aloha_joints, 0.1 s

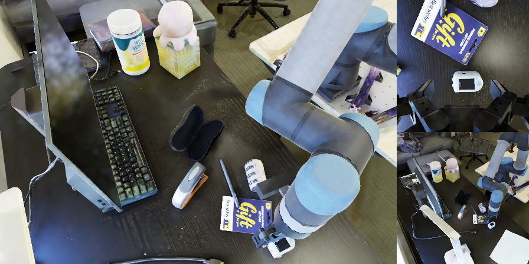R joints -163 -63 108 -135 -90 117, 508 296 85, 0 1 -100, -98 17 0, 85. Camera 737 329 718, -29 -48 -82, -84 54 -2
[-2.847, -1.095, 1.883, -2.364, -1.570, 2.041, 1.00]

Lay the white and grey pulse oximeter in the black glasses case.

[-2.805, -1.077, 1.872, -2.364, -1.575, 2.038, 1.00]
